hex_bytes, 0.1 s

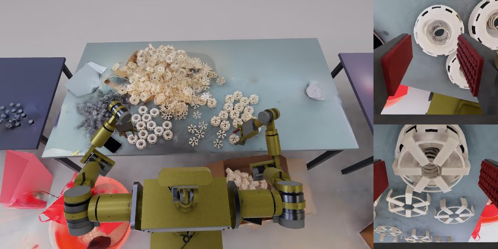R 319 1332 592, -41 91 0, -1 0 -100, 75. L -355 1287 591, -1 100 1, 96 1 29, 41. Camera 1367, 0 89 46, 100 0 0

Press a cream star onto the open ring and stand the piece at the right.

8048097438008008001348008008008008008007FE
